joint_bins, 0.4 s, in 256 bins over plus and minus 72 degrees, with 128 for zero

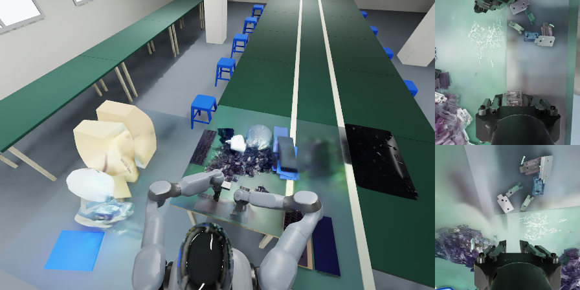R joints 23 50 -87 100 -39 -11 -60, 524 -203 31, 44 -17 -88, 38 93 1, 27. L joints -20 -78 77 -68 -17 40 61, 508 -13 13, 0 -1 -100, -97 26 0, 44. Camera -45 -37 1284, 64 2 -77, 1 -100 -2

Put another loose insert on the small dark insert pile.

123 130 149 112 180 132 116 65 124 134 126 121 126 129 129 104
